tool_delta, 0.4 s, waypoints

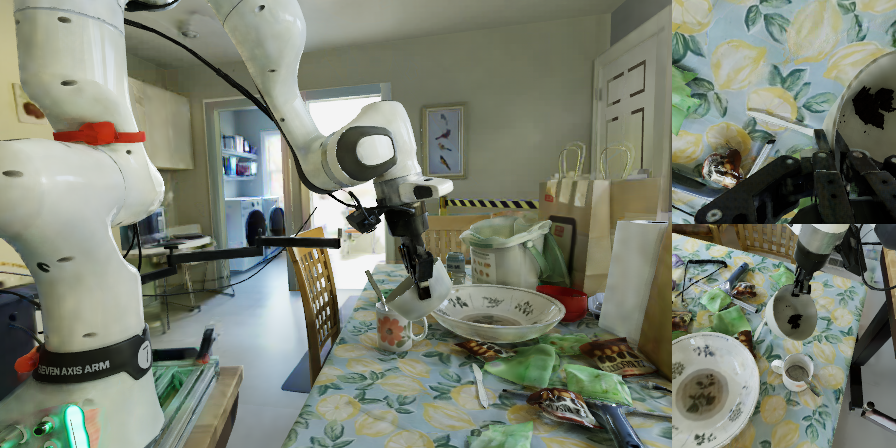R 152 198 664, 19 98 2, -10 0 99, 7. Camera 380, 0 10 100, 100 4 0

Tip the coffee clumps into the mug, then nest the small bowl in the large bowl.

R450555508503489499493
